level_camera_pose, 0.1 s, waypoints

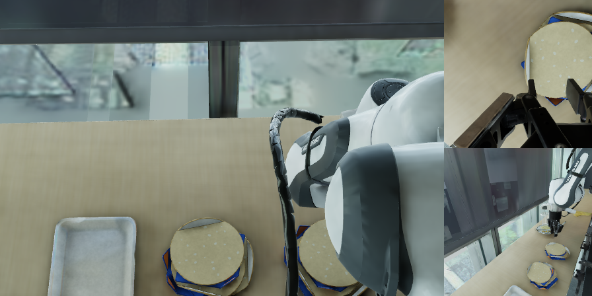R 225 1090 555, 0 100 0, -58 0 -81, 39. Camera 1211, 0 85 53, 100 0 0
R556773389500600500442500419039

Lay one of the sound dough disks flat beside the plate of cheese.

R557778390500600500442500419040
